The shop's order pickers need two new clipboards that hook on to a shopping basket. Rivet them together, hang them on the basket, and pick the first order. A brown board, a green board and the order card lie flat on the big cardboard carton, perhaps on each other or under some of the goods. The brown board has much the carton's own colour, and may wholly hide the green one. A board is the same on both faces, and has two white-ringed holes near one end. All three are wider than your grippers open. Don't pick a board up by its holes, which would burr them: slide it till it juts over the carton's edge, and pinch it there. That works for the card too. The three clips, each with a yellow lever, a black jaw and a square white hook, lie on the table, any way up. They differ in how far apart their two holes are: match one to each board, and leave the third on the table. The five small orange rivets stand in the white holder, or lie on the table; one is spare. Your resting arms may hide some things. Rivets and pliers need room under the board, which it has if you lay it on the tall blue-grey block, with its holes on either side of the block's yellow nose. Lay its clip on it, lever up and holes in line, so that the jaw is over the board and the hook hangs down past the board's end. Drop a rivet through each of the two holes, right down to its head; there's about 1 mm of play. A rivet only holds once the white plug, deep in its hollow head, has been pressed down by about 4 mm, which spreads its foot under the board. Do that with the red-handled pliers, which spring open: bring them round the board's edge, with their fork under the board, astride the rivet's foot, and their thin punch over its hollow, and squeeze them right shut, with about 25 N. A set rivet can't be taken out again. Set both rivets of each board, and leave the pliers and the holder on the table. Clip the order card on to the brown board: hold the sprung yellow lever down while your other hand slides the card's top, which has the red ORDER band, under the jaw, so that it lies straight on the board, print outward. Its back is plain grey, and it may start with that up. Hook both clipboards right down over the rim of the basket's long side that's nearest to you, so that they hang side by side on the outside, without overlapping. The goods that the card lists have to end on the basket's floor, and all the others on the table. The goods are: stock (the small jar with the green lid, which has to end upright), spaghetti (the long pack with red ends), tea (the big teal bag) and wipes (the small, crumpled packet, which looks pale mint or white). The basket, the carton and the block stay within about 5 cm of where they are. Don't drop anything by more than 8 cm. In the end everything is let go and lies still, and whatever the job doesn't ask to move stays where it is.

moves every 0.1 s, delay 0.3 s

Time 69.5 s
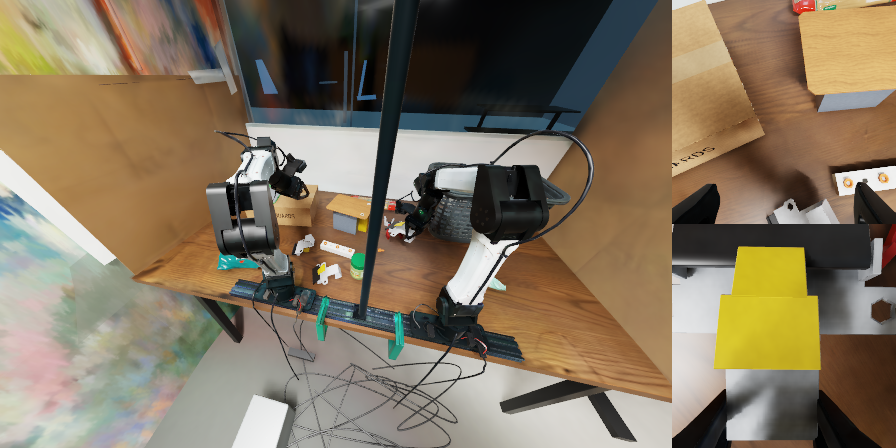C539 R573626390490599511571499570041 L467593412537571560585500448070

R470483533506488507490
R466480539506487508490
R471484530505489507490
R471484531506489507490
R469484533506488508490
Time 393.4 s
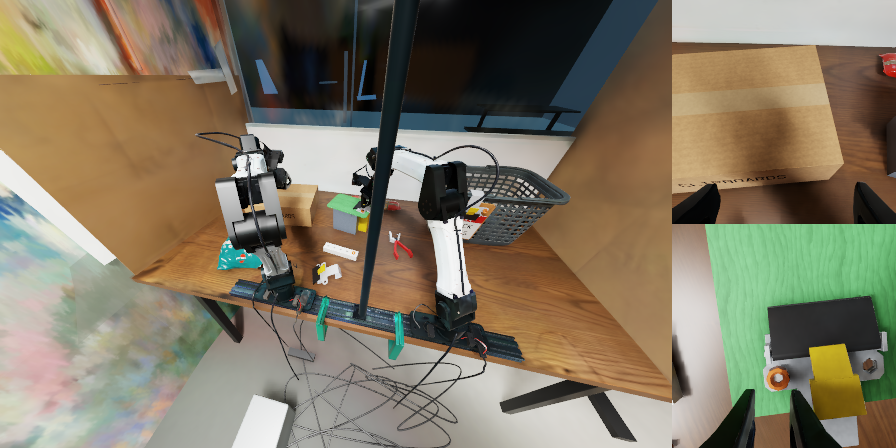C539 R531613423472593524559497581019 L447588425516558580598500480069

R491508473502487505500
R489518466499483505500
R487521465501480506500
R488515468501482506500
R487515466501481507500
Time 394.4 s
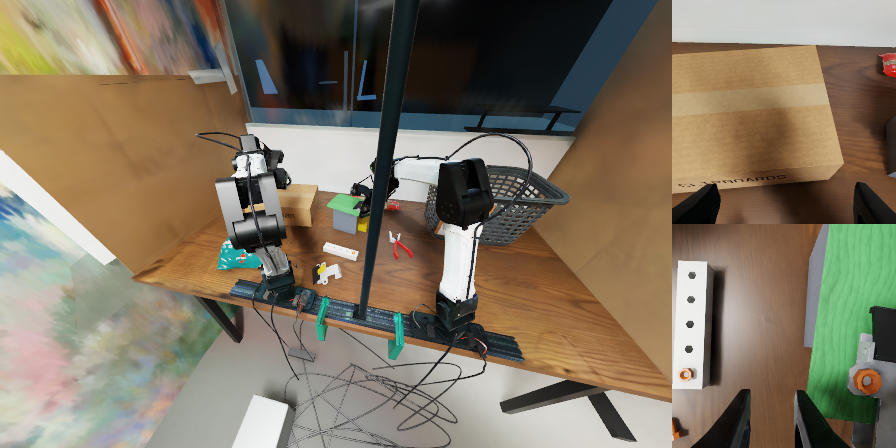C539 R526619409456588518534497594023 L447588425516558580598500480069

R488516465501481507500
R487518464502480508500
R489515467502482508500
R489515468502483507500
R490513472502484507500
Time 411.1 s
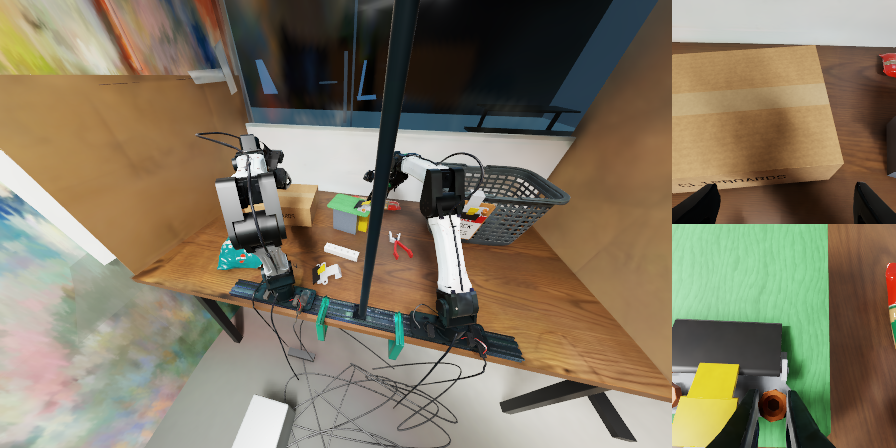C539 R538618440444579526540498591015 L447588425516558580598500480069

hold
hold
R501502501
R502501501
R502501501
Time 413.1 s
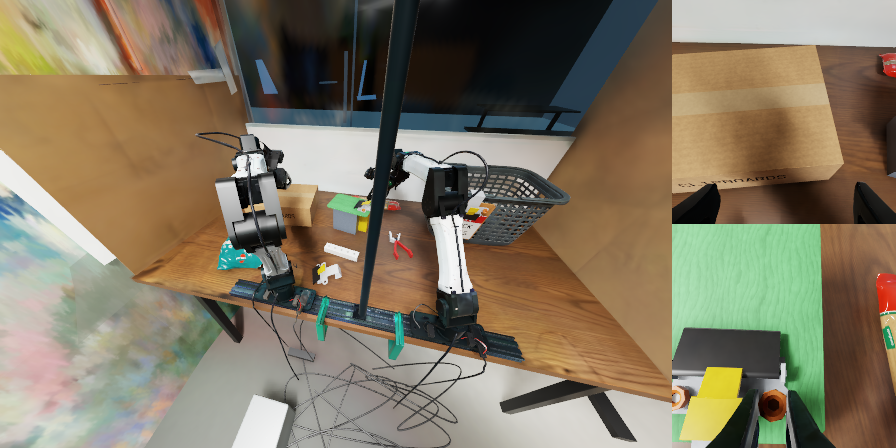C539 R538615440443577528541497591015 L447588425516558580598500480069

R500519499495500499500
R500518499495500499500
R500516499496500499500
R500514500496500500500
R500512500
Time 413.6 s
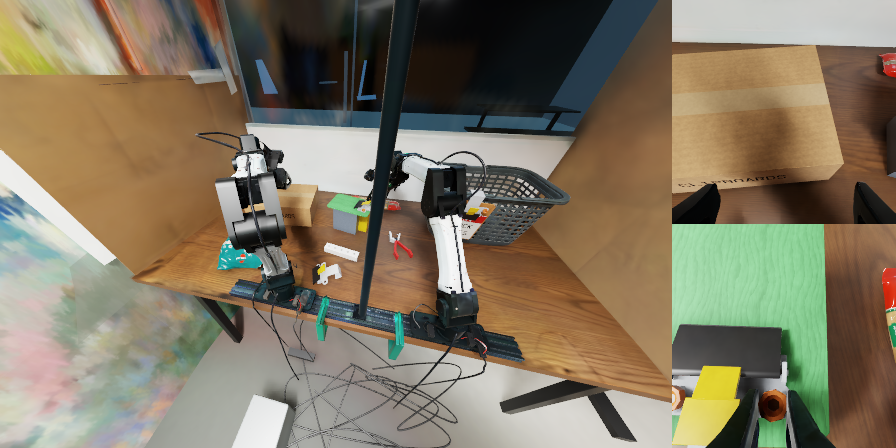C539 R538617440443577527541499591015 L447588425516558580598500480069

R500508501
hold
R500496502
R500496501
R500497501
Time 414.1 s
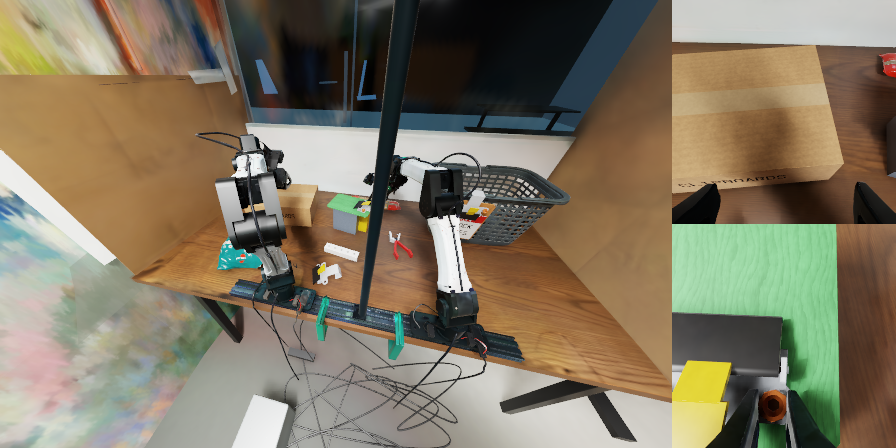C539 R538622440443579523541503591015 L447588425516558580598500480069

R500498501
R500497501
R500498501
hold
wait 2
R499499499
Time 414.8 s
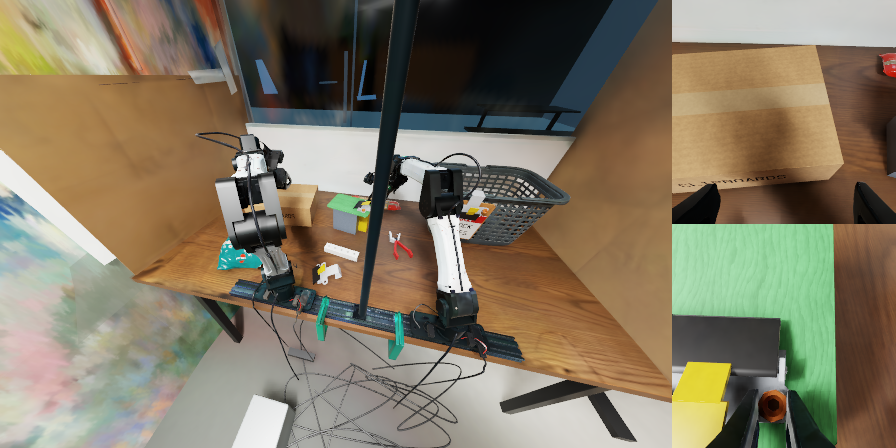C539 R538621440443579524541502591015 L447588425516558580598500480069

hold
R499499498
R498499497
R498500497501500500514
R499500496
R499500494499500499496
R499497494499500499491
R499497494
R499497495
R499497495
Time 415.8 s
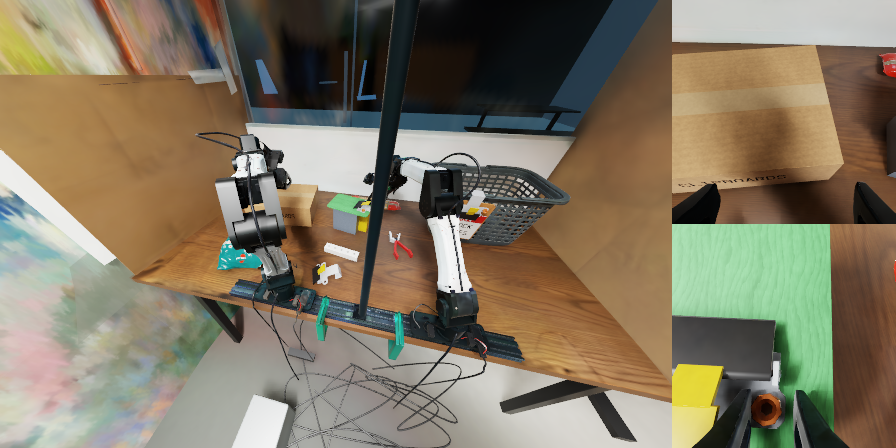C539 R538622441442578525541501591021 L447588425516558580598500480069

R500497496
R501489497502500500500
R500481498504500500500
R500472501505500500500
R501468503505500500500
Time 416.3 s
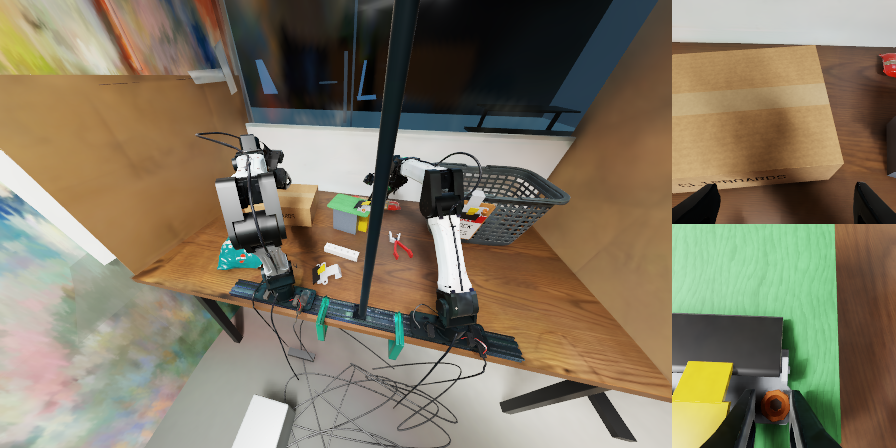C539 R538622440443578524541502591019 L447588425516558580598500480069

R503463509505500501500
R503455515505500501500
R510471504504506500500
R518500491501513499500
R519517483495513499500
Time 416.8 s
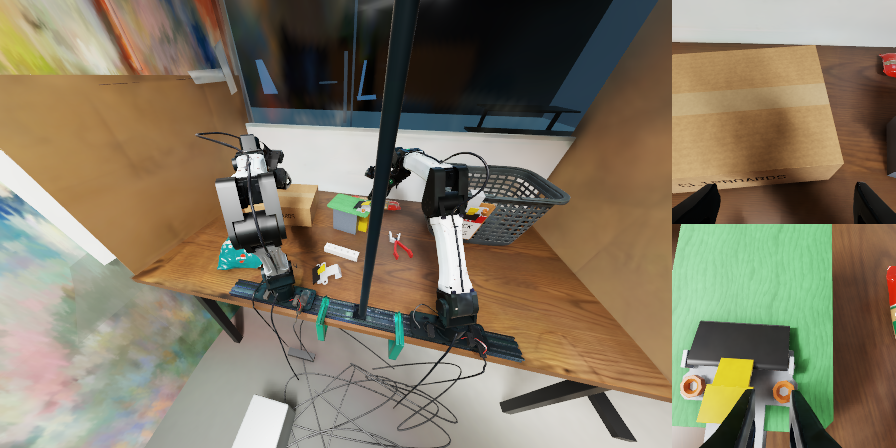C539 R538610438443578526541500591019 L447588425516558580598500480069

R522511477495517499540
R523507476498519499540
R521507479497517498540
R522509479496518498540
R524516479497519498528
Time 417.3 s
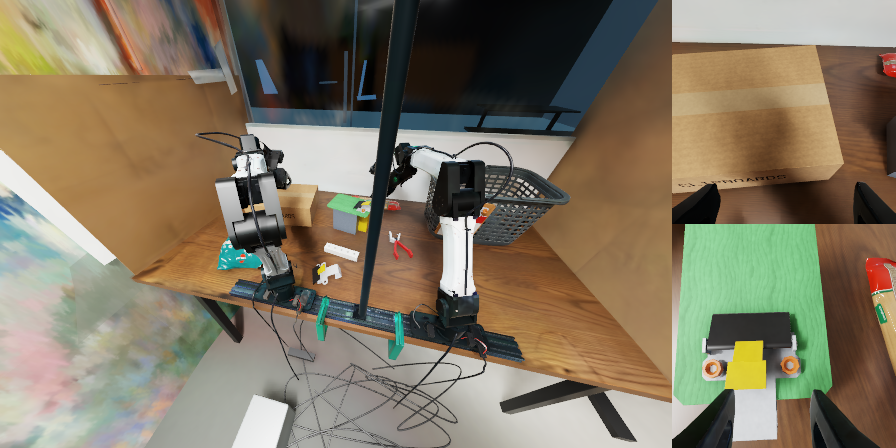C539 R543608432447578534552498585049 L447588425516558580598500480069

R523518480496518498509
R524517480496519498500
R524519479497520498500
R522518480497518498500
R523520480496518498500
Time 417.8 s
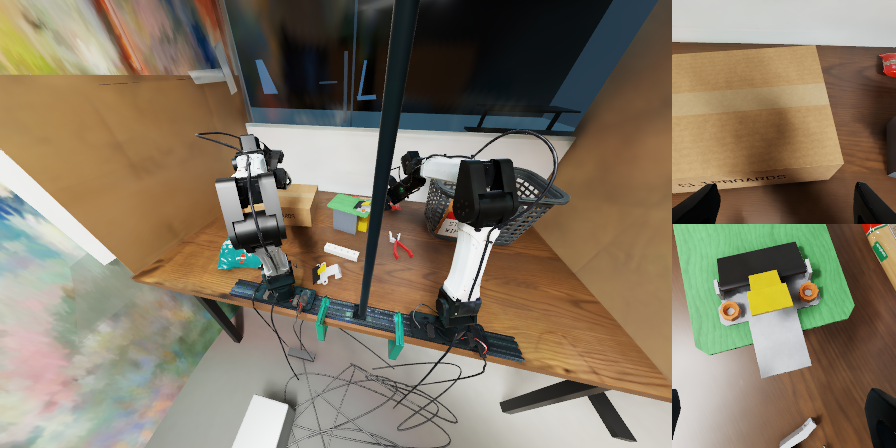C539 R549612421456580541569500573098 L447588425516558580598500480069

R525522479497519498500
R524522480497518498500
R524523479497519498500
R524524479497519498500
R523524479497518497500
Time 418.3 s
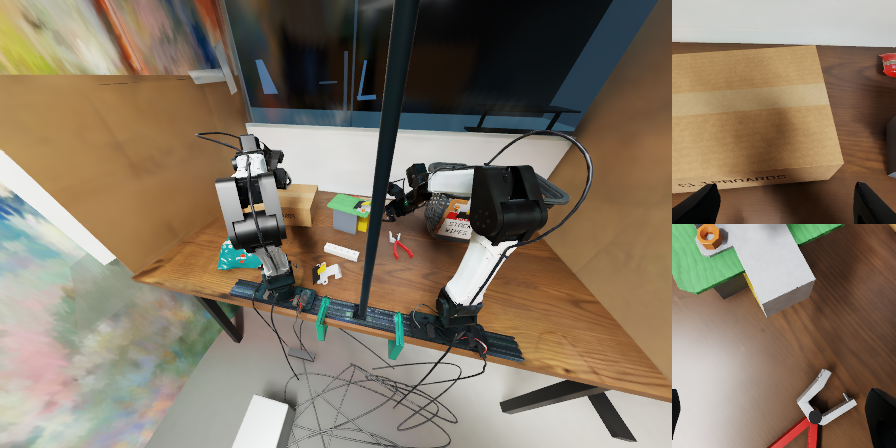C539 R556619410467582546582501557098 L447588425516558580598500480069

R523526480497519497500
R523528480497519497500
R523529480497518498500
R518521487498514498500
R516517491498512498500
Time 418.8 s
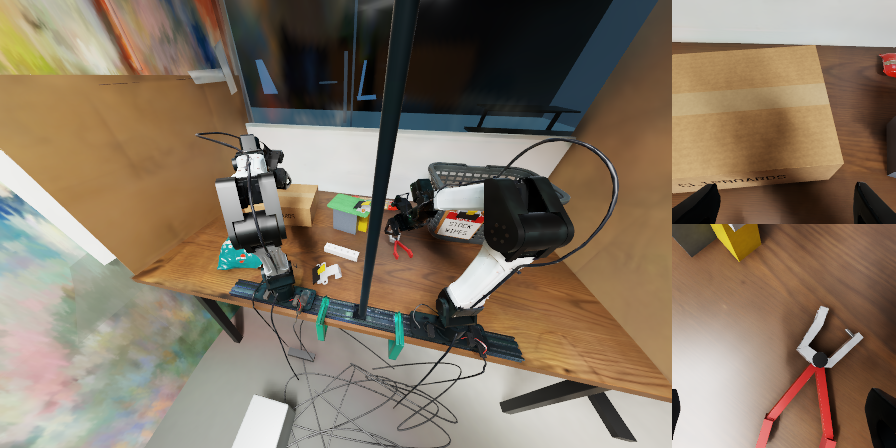C539 R563629399478584549592501539098 L447588425516558580598500480069

R515515493499511498500
R514516492499510498500
R513514493499509498500
R512511496499508498500
R511509498500507498500
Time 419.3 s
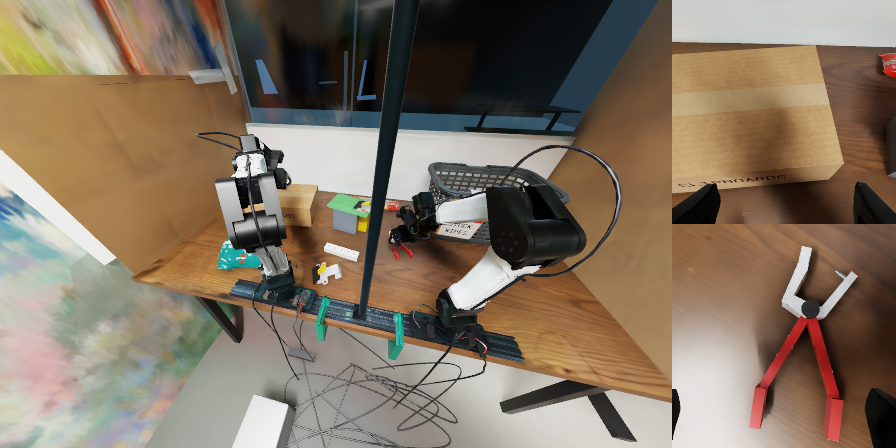C539 R568637392486586549597501525098 L447588425516558580598500480069

R510508498500506498500
R510508497500505498500
R510508498500505498500
R509508498500505498500
R508506500499504498500
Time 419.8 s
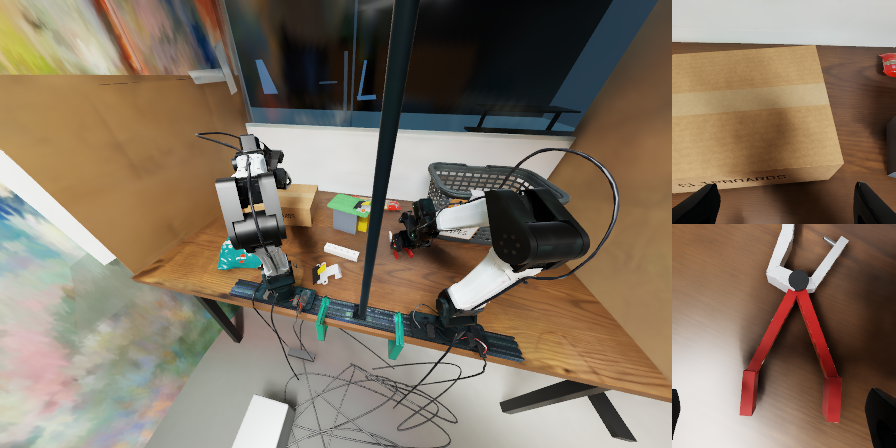C539 R570641389490587549598501519098 L447588425516558580598500480069

R507504502500504498500
R506502503500503499500
R506502503
R505502503
R505502503
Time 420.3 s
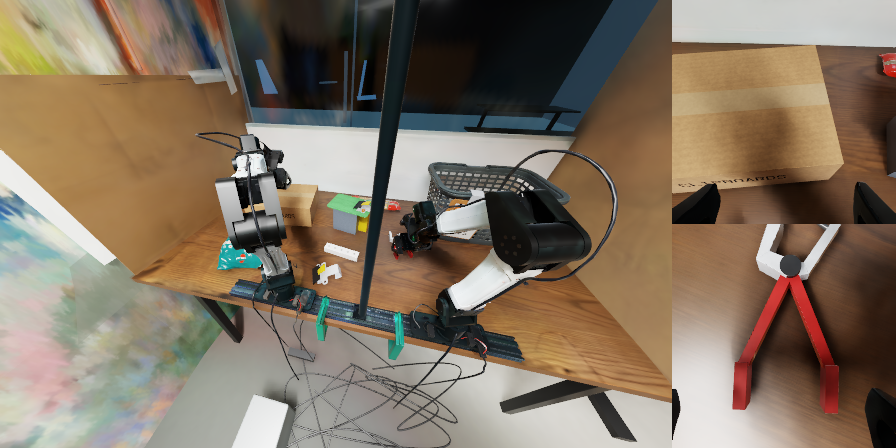C539 R571642388492587549599501516098 L447588425516558580598500480069

R504503502
R503503502
R502503501
R501503500
hold
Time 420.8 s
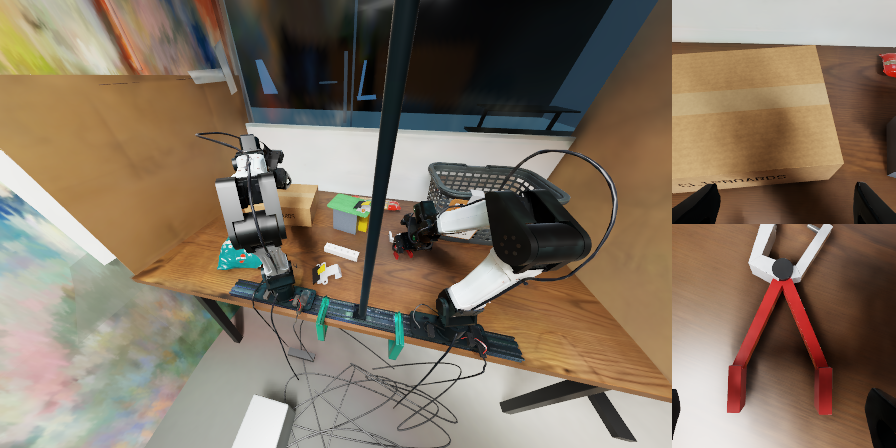C539 R572642388493587550599500514098 L447588425516558580598500480069

hold
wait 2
R500508501499500500500
R500515502
R500518499497500499500
R500516496497500499500
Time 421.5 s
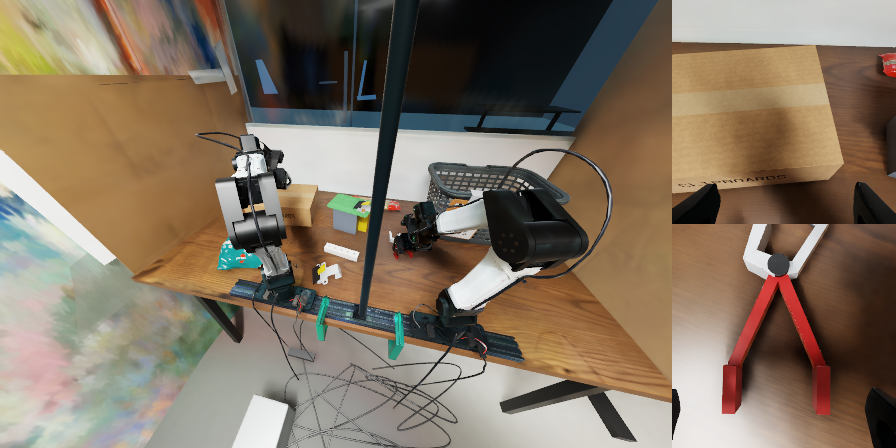C539 R572643389493587549599500514098 L447588425516558580598500480069

R500514496
R499513498
R498514497
R498511496
R498510495
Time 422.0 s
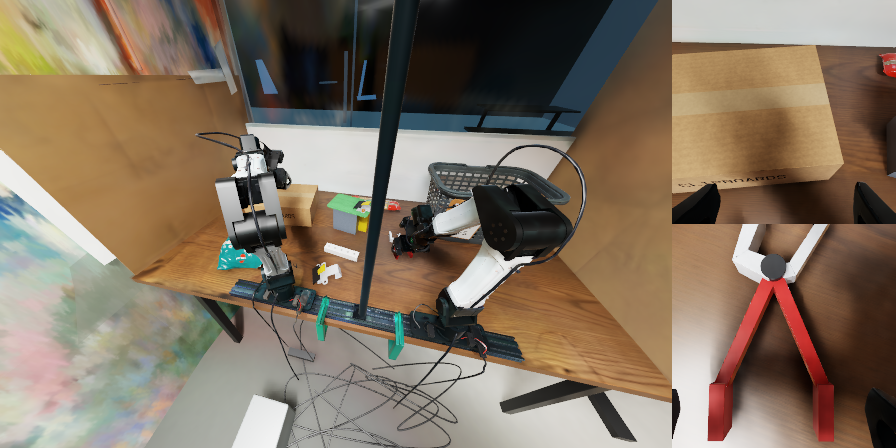C539 R573648391494587549599499513098 L447588425516558580598500480069

R498510496
R498510496
R498508497499500500500
R498505500500500500500
R498504499
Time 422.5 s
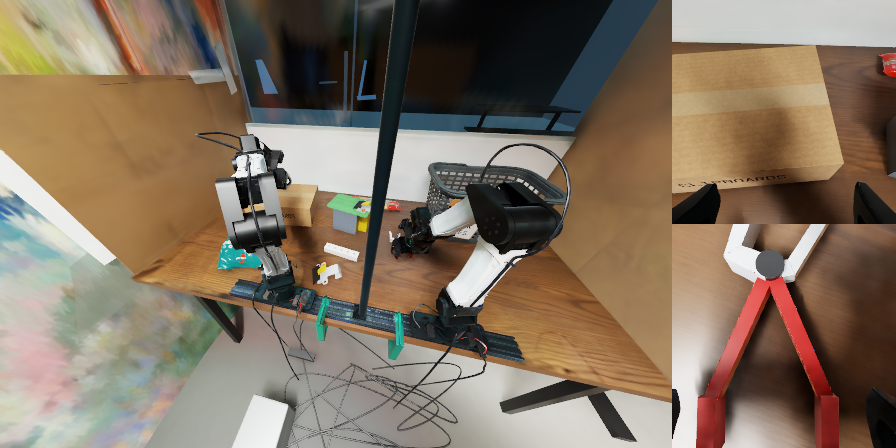C539 R573651392494587549599499513098 L447588425516558580598500480069

R498504497
R498503497
R497503497
R498503497
R499502497
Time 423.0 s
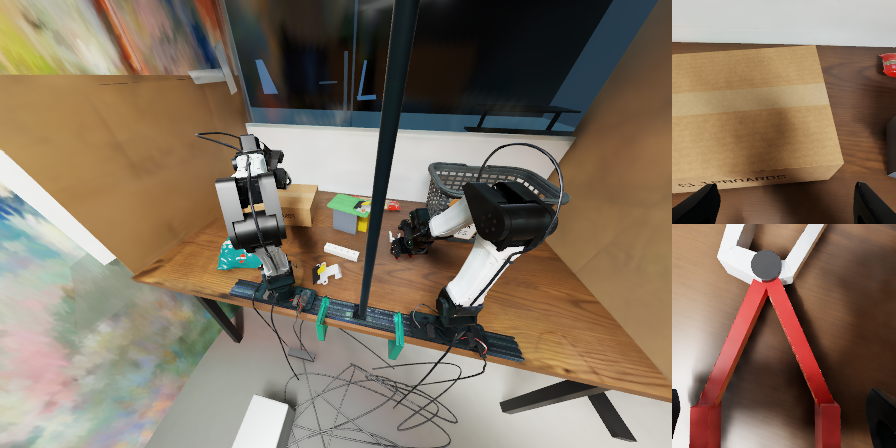C539 R573652392495587549599499512098 L447588425516558580598500480069

R498502498
R498501498
R498501499
hold
hold
hold
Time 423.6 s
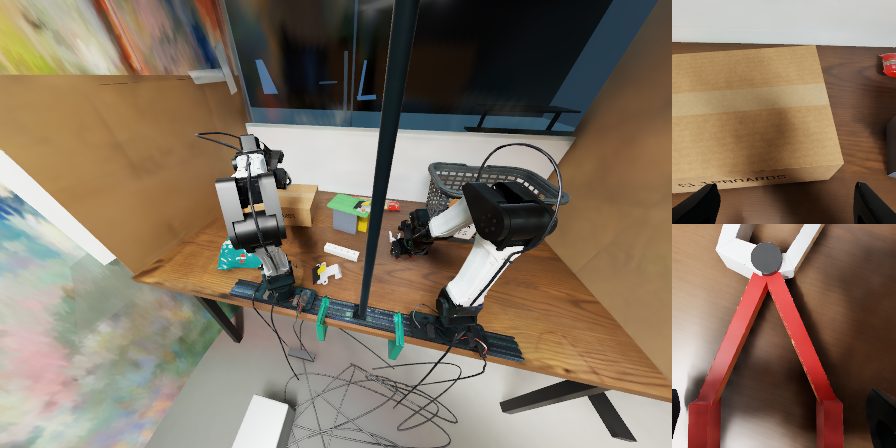C539 R573653392495587549599499512098 L447588425516558580598500480069

hold
R500499500500500500469
R500499500500500500469
R500499500500500500486
hold
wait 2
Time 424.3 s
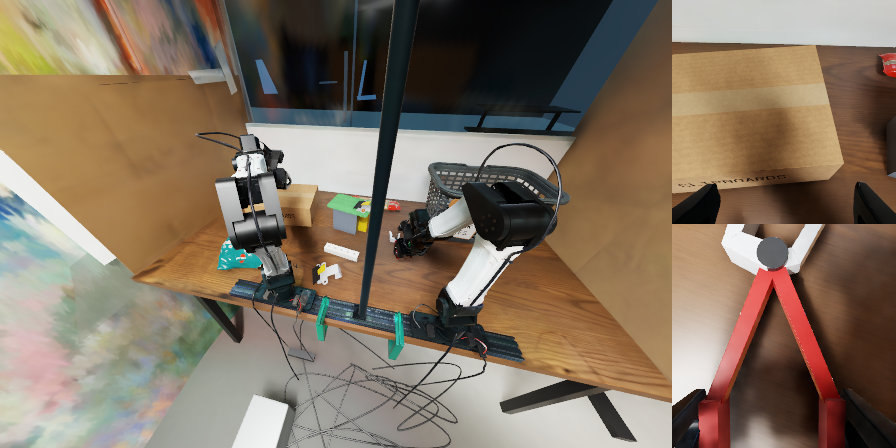C539 R572653392495587549599499513069 L447588425516558580598500480069

R499485506502500501500 L514504499499504500500
R497471511504499501500 L529508499499507501500
R495456518507499501500 L540512498498509501500
R495457524510499501500 L530511497498506501500
R497466526509497498500 L528510496498505501500
R499478521505496494500 L531511497498506502500
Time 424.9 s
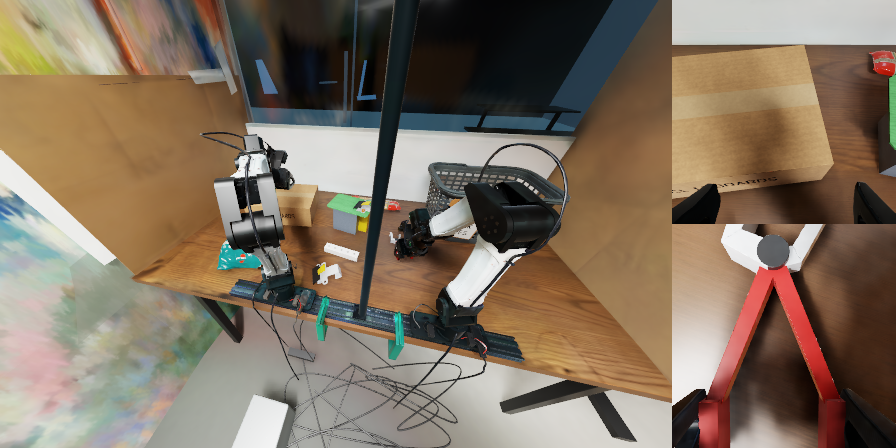C539 R572651390495589546599499513069 L452589426520559578597500475069

R501482519504494491500 L539514496497508501500
R501485518504495492500 L527511496498504501500
R503487521505494491500 L526512497498504501500
R504488526507493489500 L530513497498505502500
R505486531509491487500 L538516497497507502500
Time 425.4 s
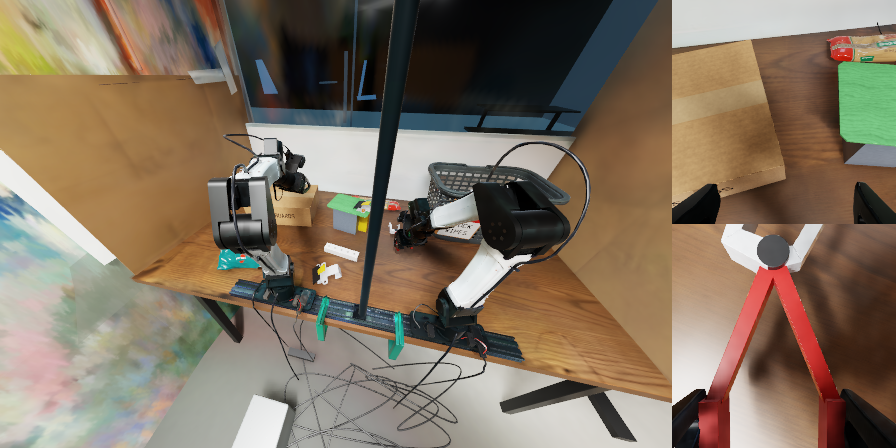C539 R572643395497587550599495516069 L467593425530561573592501462069

R504486526508493489500 L526515497497504501500
R504486525508493488500 L526517498496504501500
R504485527508492487500 L530520498495505502500
R505484530509491486500 L539521498495508502500
R504485525508493489500 L527518499496504502500
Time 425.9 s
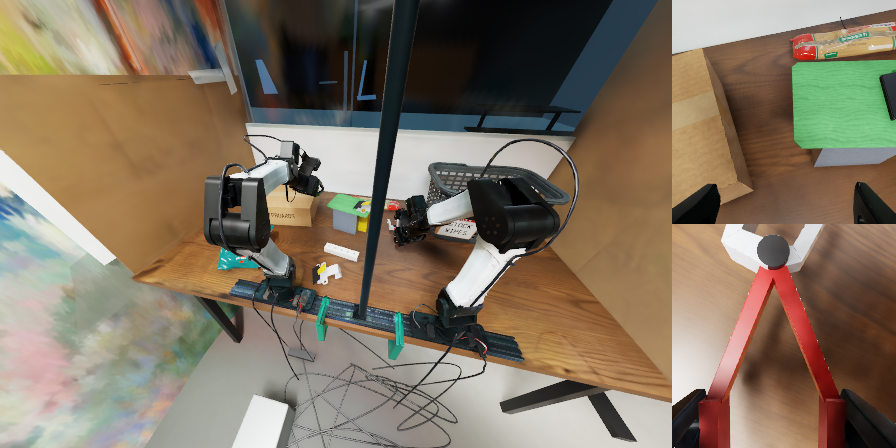C539 R573642401503584554596482522069 L480595424537562570588502452070

R504485523508493489500 L526517499496504502500
R504485524508492488500 L531516499496505502500
R505484527509491486500 L539518499496507502500
R504485522507493488500 L527512500497505502500
R504484521507493488500 L527508501498505501500
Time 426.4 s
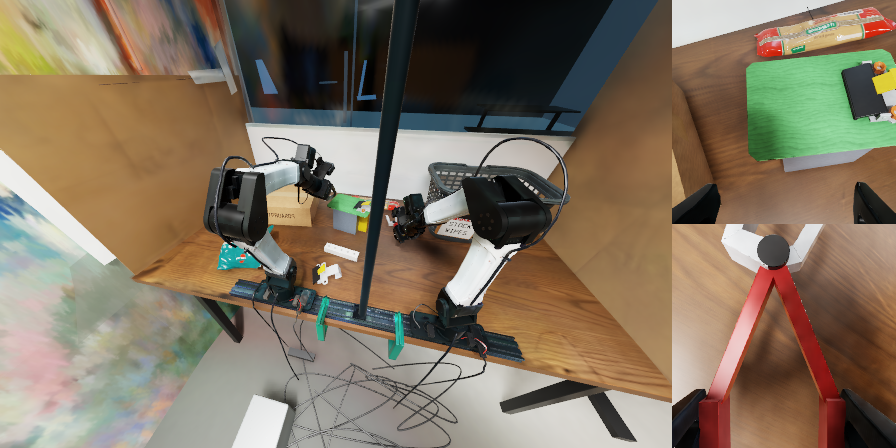C539 R575640407510579560591468528069 L494600423543565563582502442070

R504482523509492487500 L532505503500506501500
R505481526510491486500 L542506503500508501500
R504485520507493489500 L531501504500505501500
R504487518506493488500 L531501504500505500500
R504484520508493487500 L535500505501506500500
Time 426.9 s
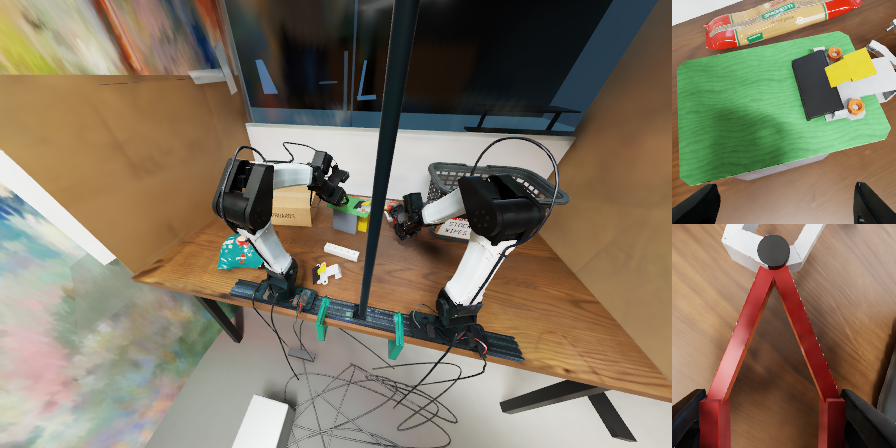C539 R576638413515572568582453532069 L508607421548569553574500433070

R505483522509492486500 L543504503500508501500
R504487516506494488500 L531502503500505501500
R505489516506492486500 L517497505
R507487519508490482500 L507493506
R508487520509489479500 L505492506
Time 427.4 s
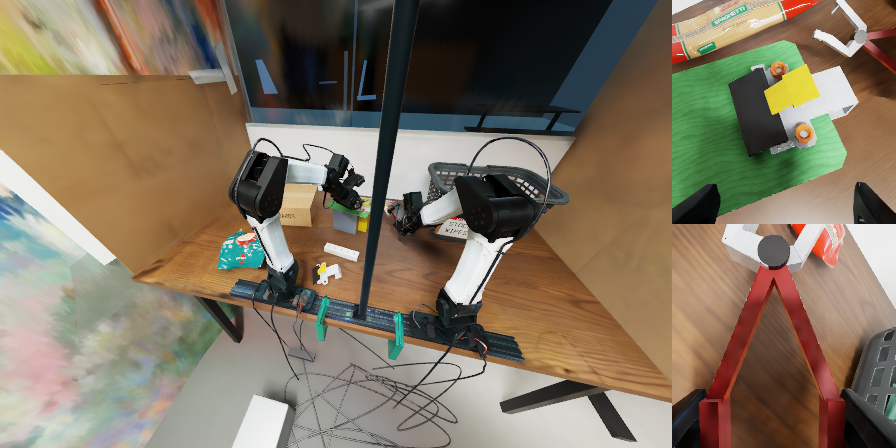C539 R577634419518563575572439534069 L522611421553572545566499425070

R511491516508488477500 L505494506
R512495512507488476500 L505494505
R514497510506489475500 L504495504
R513497508505488475500 L502498502
R511496508505488475500 L501499502
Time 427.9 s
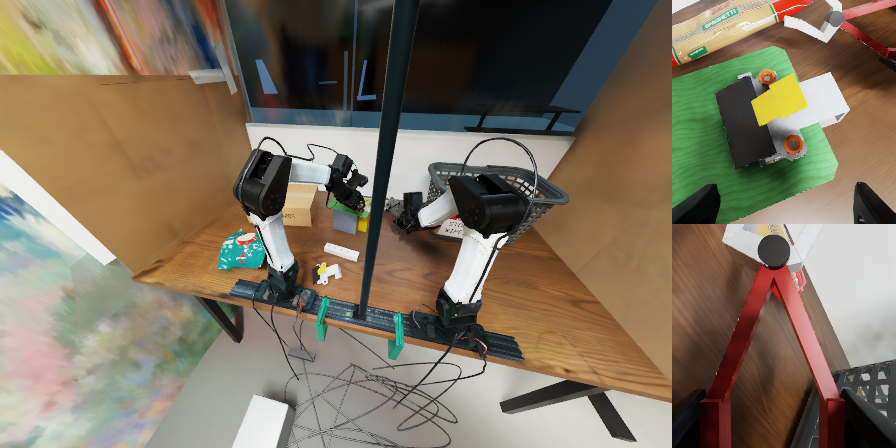C539 R578628427518546587553421531069 L524611421553572545565500424070

R509494506506487475500
R507492506507486475500
R506494502507486475500
R506495500507486475500
R511500496505488476500
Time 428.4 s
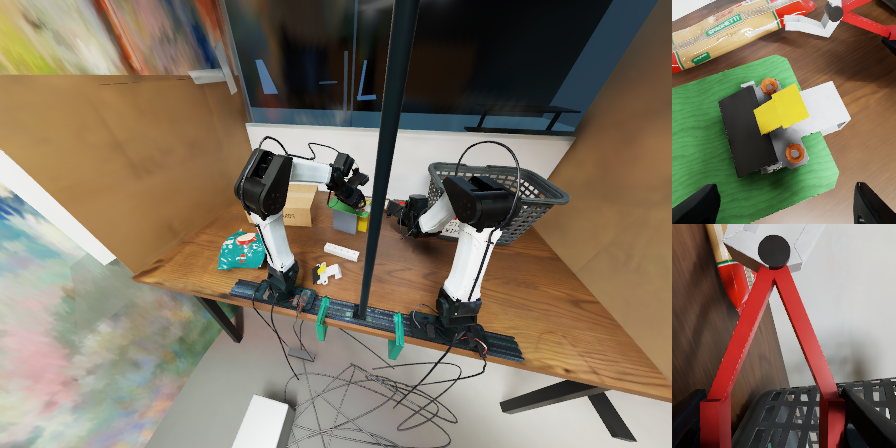C539 R581623431518528594524406524069 L525610422553571546566500425070

R515502495503490478500
R515503495502492482500
R509498498503489485500
R503495500504486488500
R500496500503488491500
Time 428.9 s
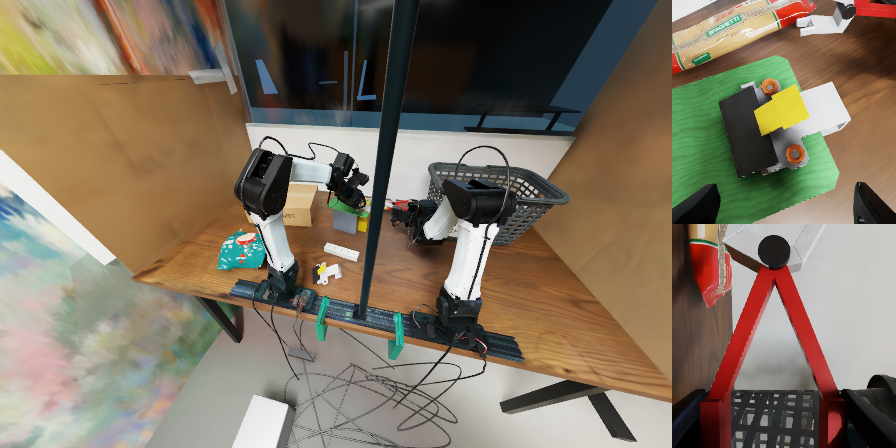C539 R586621431512514598495401514069 L525610422553571546566500425070

R498499500501487494500
R497500500501485496500
R500499500501484497500
R499499501501483498500
R494497502501484498500
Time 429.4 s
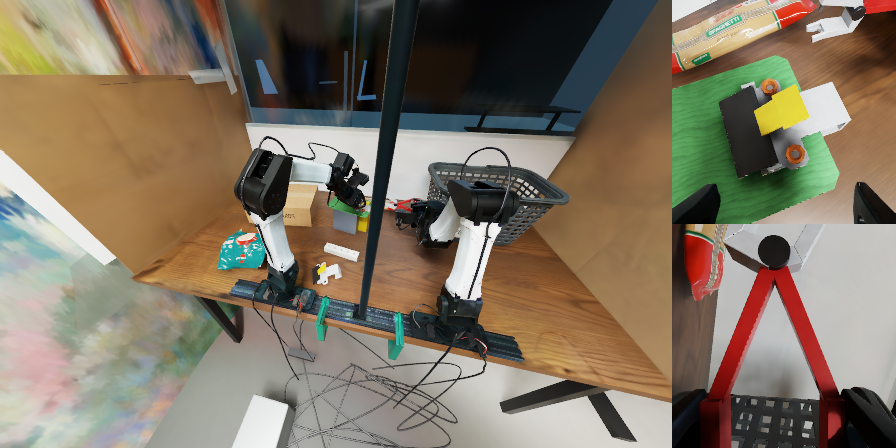C539 R588619430501509600482402509069 L525610422553571546566501425070

R490496502502484499500
R489494502502485499500
R491493502502487499500
R496492504503491498500
R499491504503495498500
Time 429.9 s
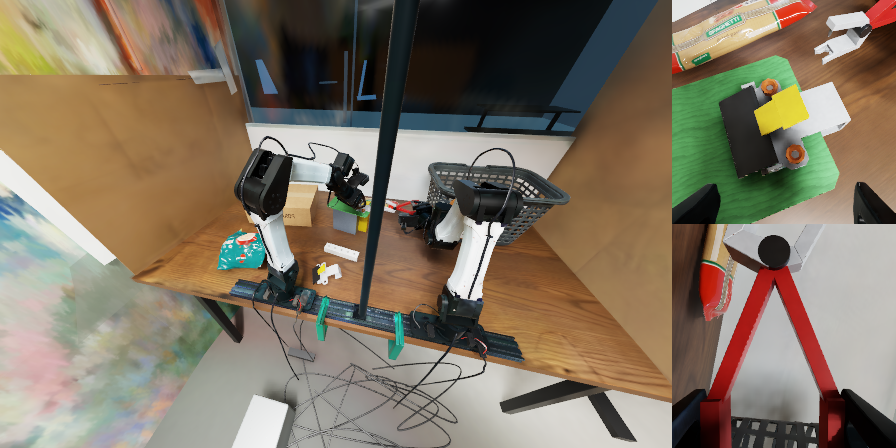C539 R586621429484511598481402508069 L525610422553571546566501425070

R502492505503497498500
R504492505503498499500
R504492505503498499500
R505492505503499499500
R504494504
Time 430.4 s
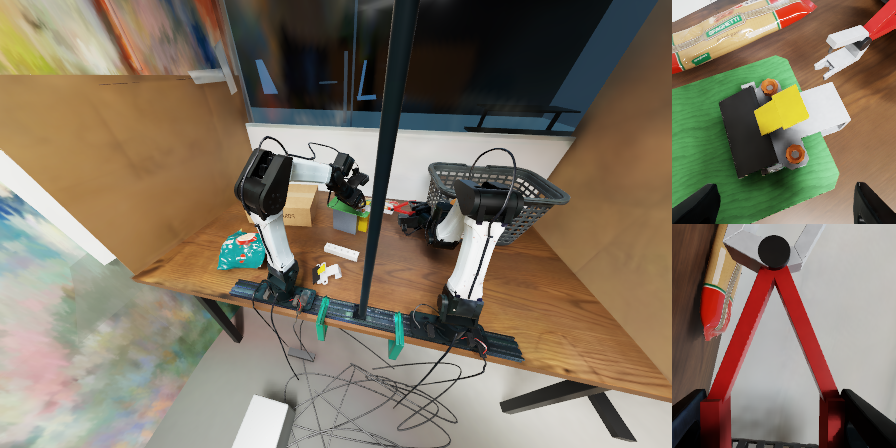C539 R584621429476511596480402507069 L525610422553571547566501425070

R502497502
hold
hold
hold
hold
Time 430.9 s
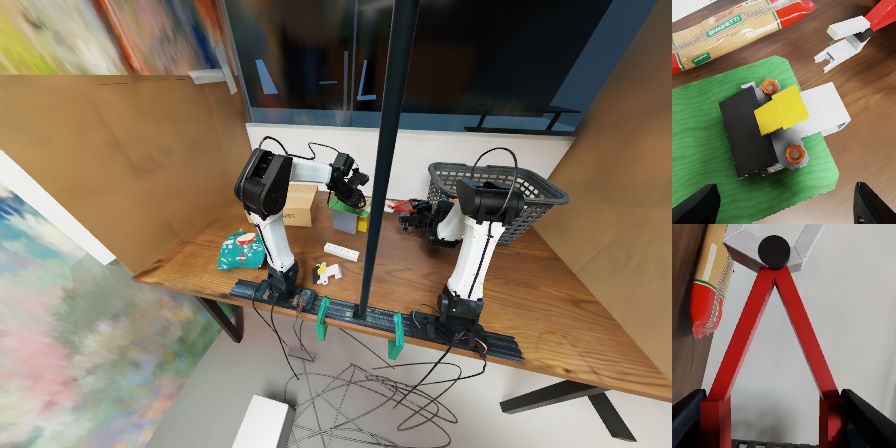C539 R585620430475509596479402504069 L525610422553571547566501425070

R490503497
R481505495
R480508493
R480510493498503501500
R485509494498505501500
R486507496498505501500
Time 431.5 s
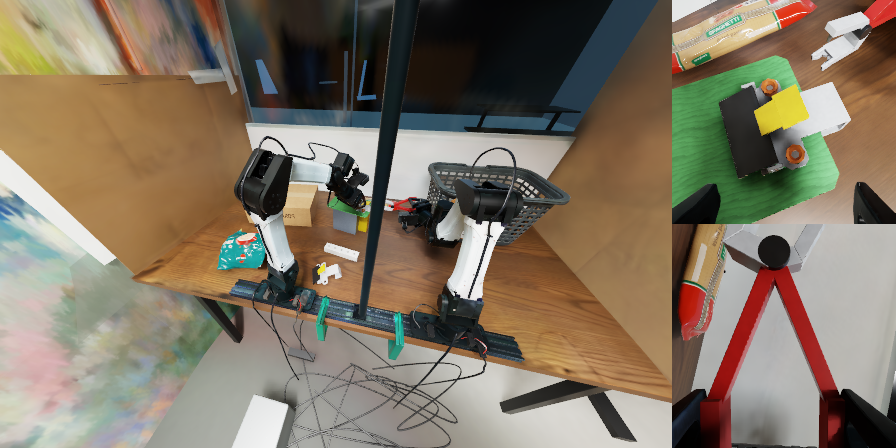C539 R582618430474506596479402501069 L525610422553571547566501425070

R487508496497505502500
R489508496497504502500
R490507496497503502500
R491506496498503502500
R490505496498502502500
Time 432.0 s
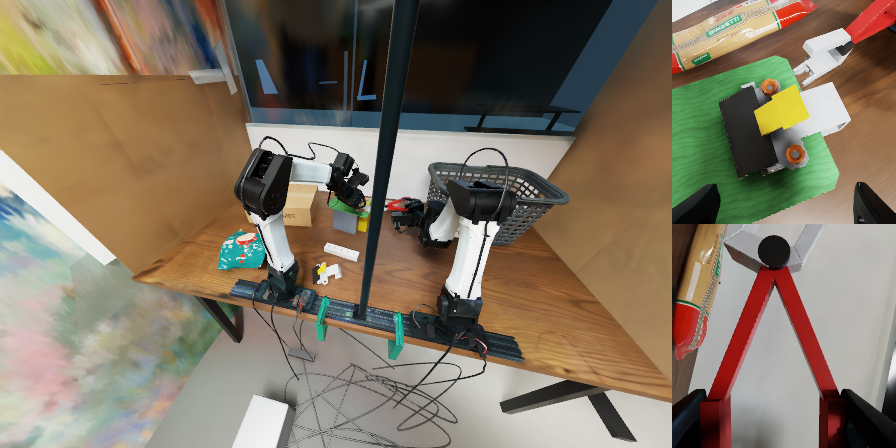C539 R576618430476505597478403500069 L525610422553571547566501425070

R489504496498502502500
R491505496497503502500
R493506497497504502500
R496505497497504502500
R497505497497503502500
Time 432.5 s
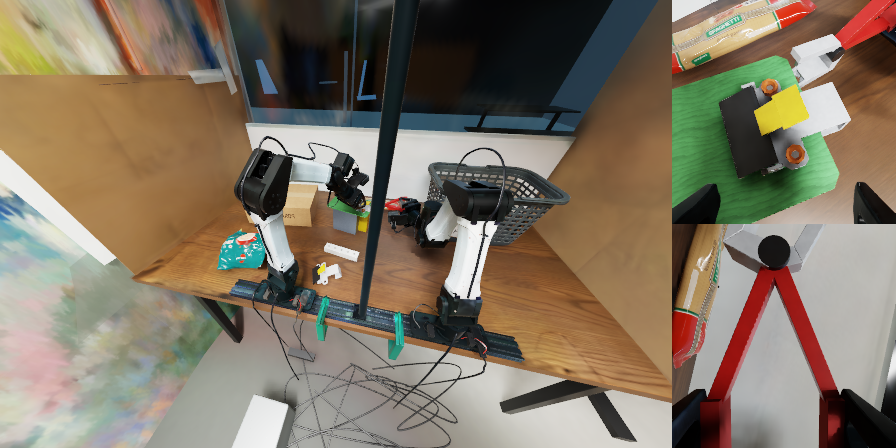C539 R573618431477505597478402500069 L525610422553571547566501425070

R497504496497502502500
R497503496498502502500
R496502496
R496502496
R497502496
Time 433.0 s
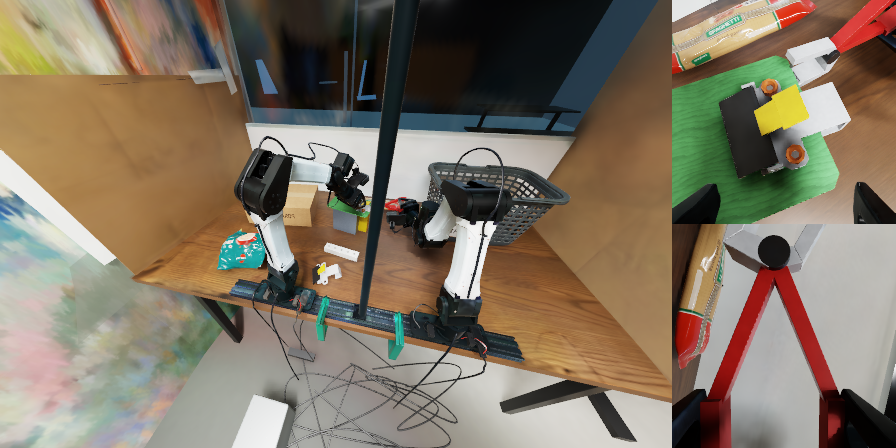C539 R573619431479507598478402502069 L525610422553571547566501425070

R499502496
R500500497
R499498498
R499497499
R499497499
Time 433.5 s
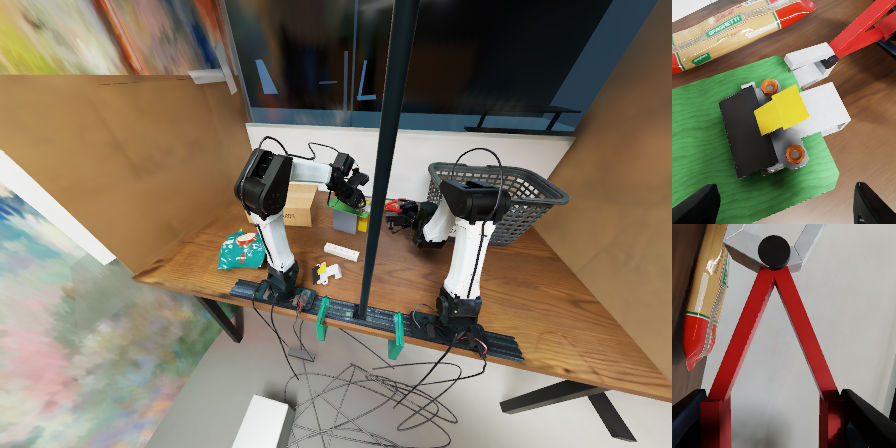C539 R572620430481508598480402504069 L525610422553571547566501425070

R500497500
hold
hold
hold
hold
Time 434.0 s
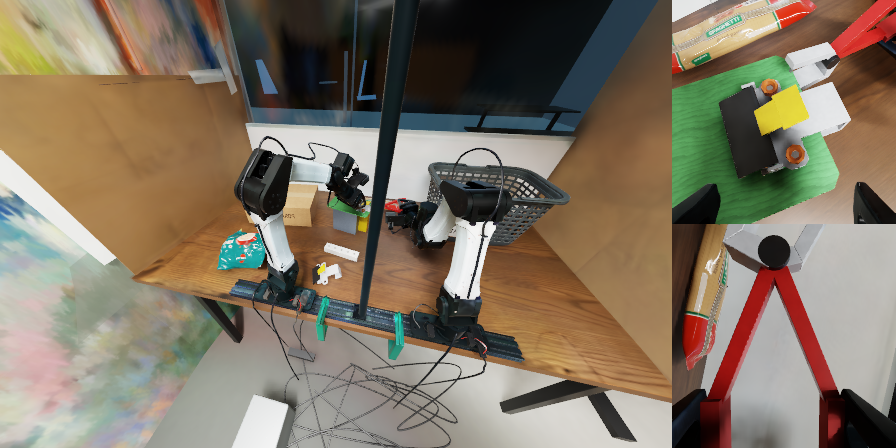C539 R572619430481508598480402504069 L525610422553571547566501425070

R496500501
R493499501500499500500
R491499502
R492498503501499500500
R492496504
R495496504
R497496505
R498497506
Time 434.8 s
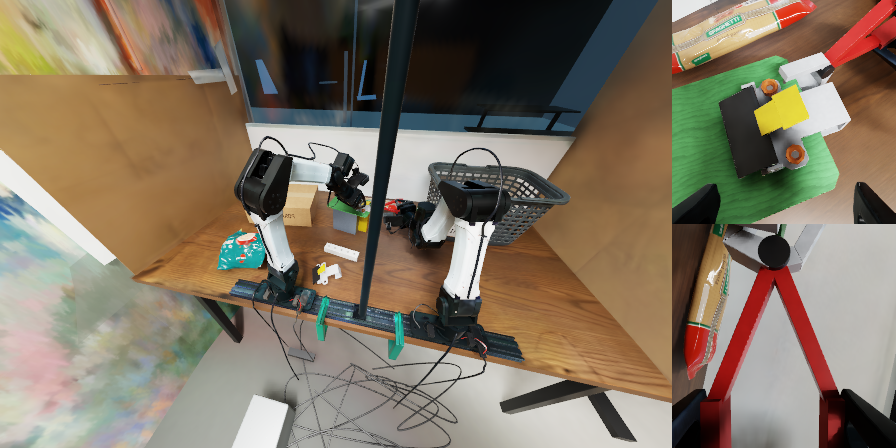C539 R569620430479509597480402504069 L525610422553571547566501425070

R498497506
R498497506
R498497506
R499497506
R499497505
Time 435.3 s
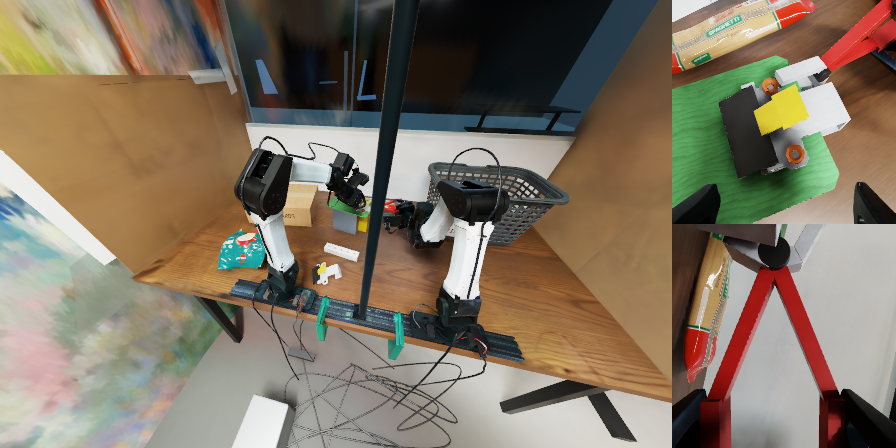C539 R568620430479509597479402504069 L525610422553571547566501425070

R499500504
R499503502
R500503501
R500502500
hold
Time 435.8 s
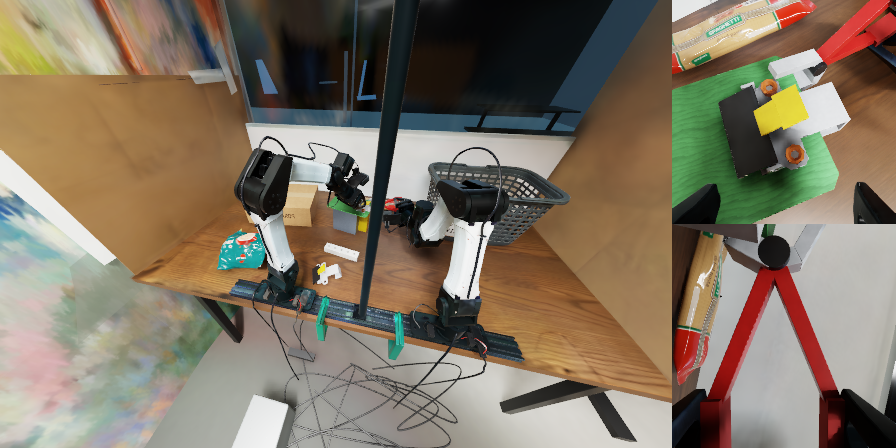C539 R568618431479507598480402503069 L525610422553571547566501425070

hold
hold
hold
hold
R501500500499501500489
